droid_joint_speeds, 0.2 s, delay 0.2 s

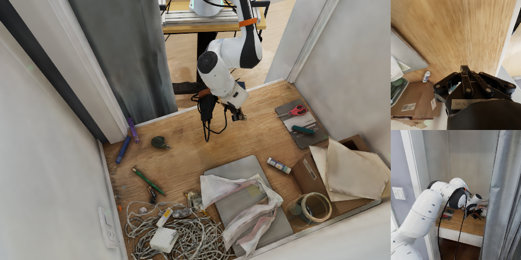R joints -10 41 12 -97 27 138 -108, 680 80 73, 5 43 -90, -100 5 -3, 8. Camera 1199 -128 993, -45 2 -89, 6 100 0

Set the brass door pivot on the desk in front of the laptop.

[-0.02, 0.33, -0.05, 0.55, -0.05, -0.21, 0.05, 1.00]
